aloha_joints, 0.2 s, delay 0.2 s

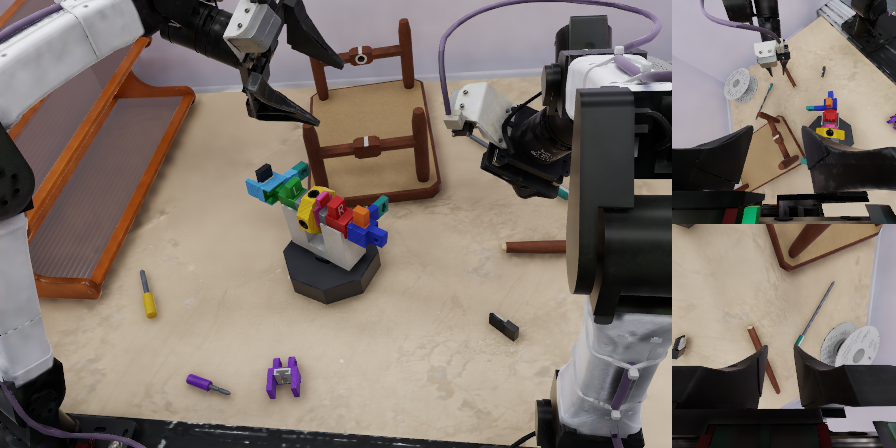R joints -2 88 62 -37 -28 -77, 361 -268 118, 41 45 -79, 91 -23 34, 40. L joints -26 112 112 -53 61 79, 367 -22 266, -15 -91 -39, -84 32 -43, 77. Camera -250 -196 701, 65 21 -73, 14 -98 -16
[-0.459, 1.963, 1.947, -0.922, 1.067, 1.377, 0.87, -0.039, 1.530, 1.081, -0.645, -0.484, -1.348, 0.45]

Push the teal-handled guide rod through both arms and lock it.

[-0.459, 1.963, 1.947, -0.922, 1.067, 1.377, 0.87, -0.244, 1.682, 1.017, -0.303, -0.828, -1.114, 0.45]
